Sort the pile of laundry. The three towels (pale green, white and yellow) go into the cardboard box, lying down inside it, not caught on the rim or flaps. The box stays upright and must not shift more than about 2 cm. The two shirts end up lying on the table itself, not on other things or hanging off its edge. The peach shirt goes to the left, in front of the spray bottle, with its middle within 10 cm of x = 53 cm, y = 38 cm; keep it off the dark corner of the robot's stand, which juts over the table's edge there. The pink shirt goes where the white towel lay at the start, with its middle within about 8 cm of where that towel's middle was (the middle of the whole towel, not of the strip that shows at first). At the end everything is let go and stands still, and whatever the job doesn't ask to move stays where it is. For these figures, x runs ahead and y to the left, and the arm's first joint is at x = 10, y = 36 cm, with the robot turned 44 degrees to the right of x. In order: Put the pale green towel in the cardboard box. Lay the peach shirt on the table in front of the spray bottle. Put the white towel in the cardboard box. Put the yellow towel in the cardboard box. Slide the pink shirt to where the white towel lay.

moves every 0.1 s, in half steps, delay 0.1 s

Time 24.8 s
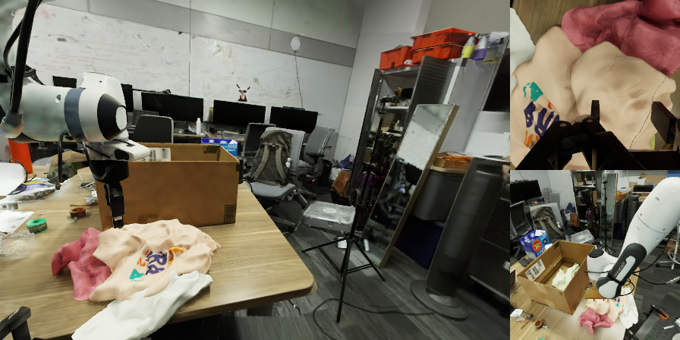C516 R411583373500600501438499579050e432432298

R481596494
R493590505
R501580511
R502574515
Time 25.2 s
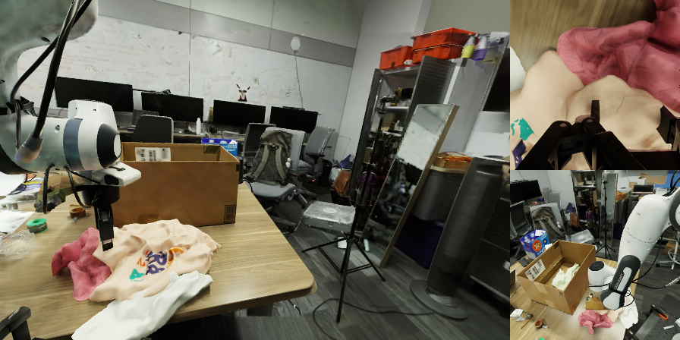C516 R408594370499600500439499579050e432437307

R501554517500500497460
R501536517500500497460
R502520515500500497460
R505512515500500497461
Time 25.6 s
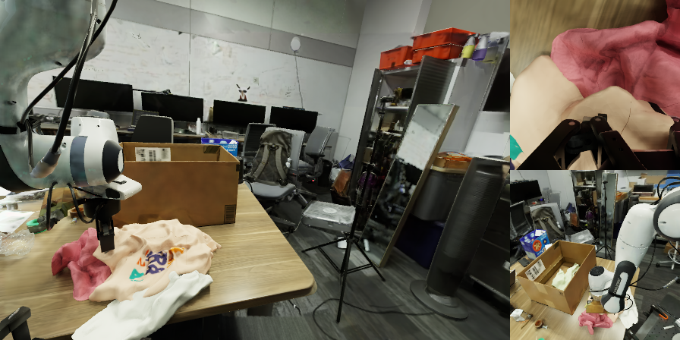C516 R408601370498600499439499579029e431442313

R506508514500500497470
R506508514500500497479
R505508510500500497488
R503508506500500497490
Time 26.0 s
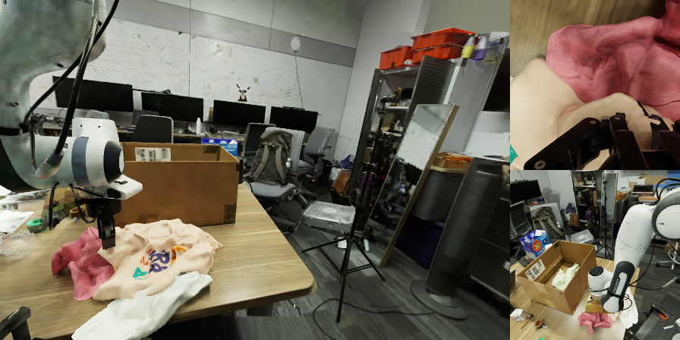C516 R408602372499600500439499579010e430442313

R500506503499500499490
R500502500500500500490
hold
hold
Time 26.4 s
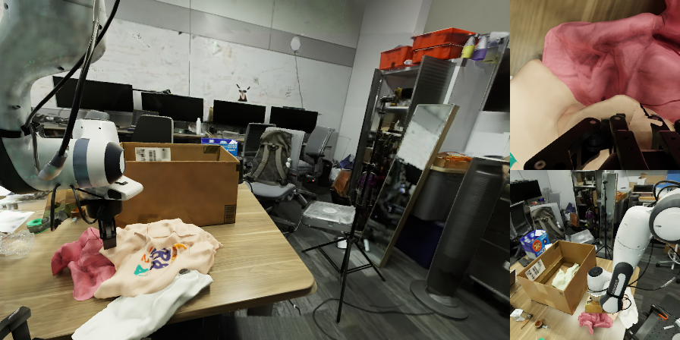C516 R408603372499600500439500579010e429443314

hold
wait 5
R506472500495500506490
R507446501491500510490
R511418502485498516490
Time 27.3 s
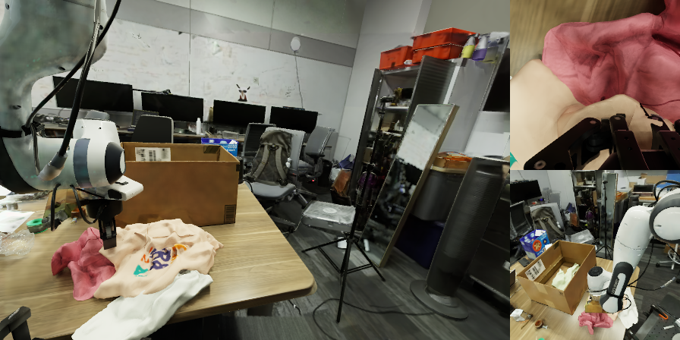C516 R408602373498600499440499580010e432442313

R514394502485498519490
R514380499484496521490
R512376495484496521490
R507376493483496522490
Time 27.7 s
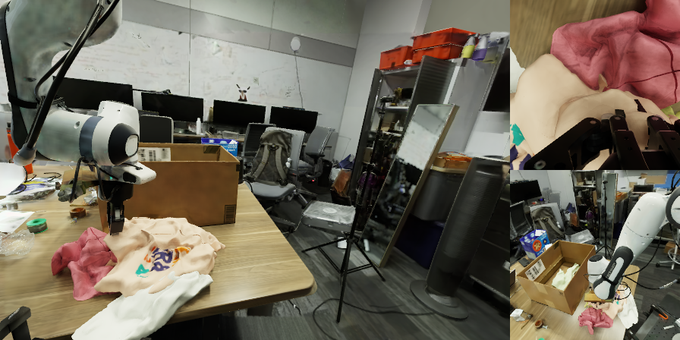C516 R411589374488599491441500580010e438437306

R501378493483496522490
R495380490484494523490
R492380490484494523490
R488378489487494523490
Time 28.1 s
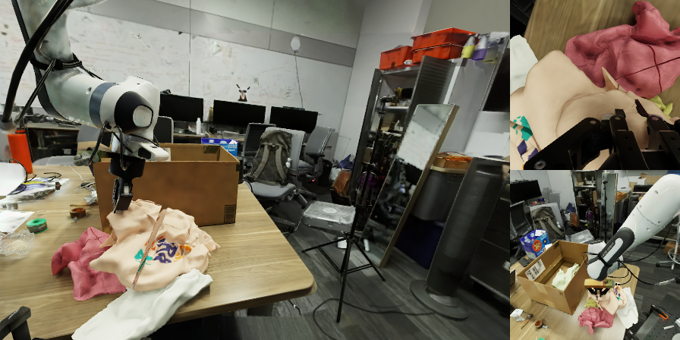C516 R413573374479596483441501580010e439432297

R487378491488494522490
R482362490496492513490
R479346487506488505490
R471326479513484498490
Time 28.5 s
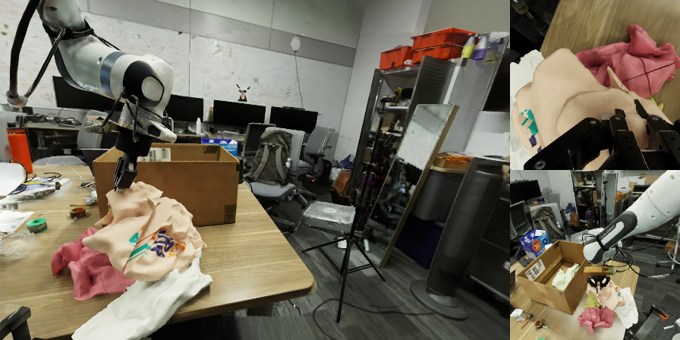C516 R414560374474594478439501580010e437428290

R464310471517482493490
R438314458521480492490
R414324449522480490490
R376364440522478490490
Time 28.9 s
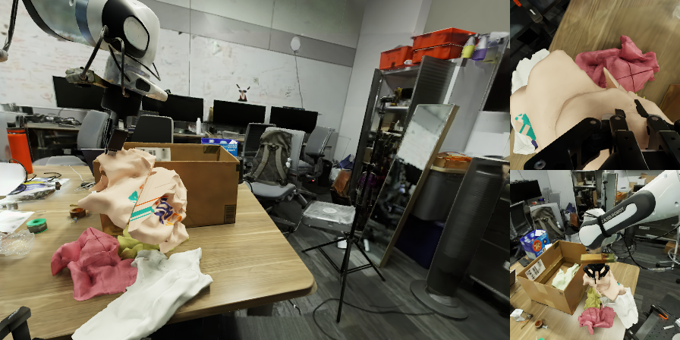C516 R410536373480597483434499575010e429424274

R352398434521480489490
R349442434518484492490
R355472437515488492490
R387488449511492497490
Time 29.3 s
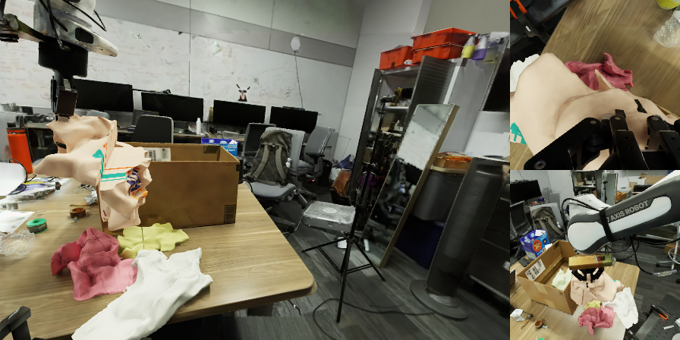C516 R387520365489599492425497566010e420424257

R410496465510494498490
R445496480507498501490
R468496490506500503490
R483496495504502504490
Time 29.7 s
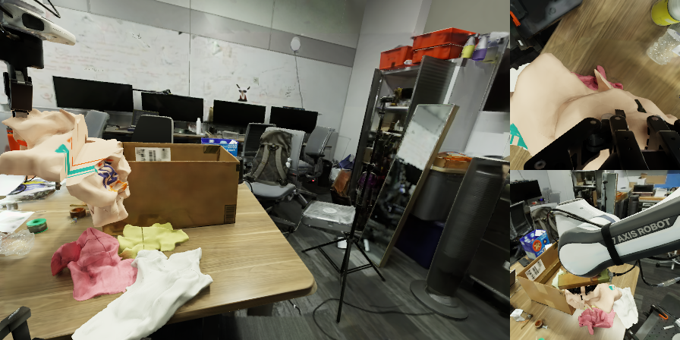C516 R378520361492599494423498564010e418424253

R487496496504502504490
R486494495504500504490
R486494495504500504490
R487494494
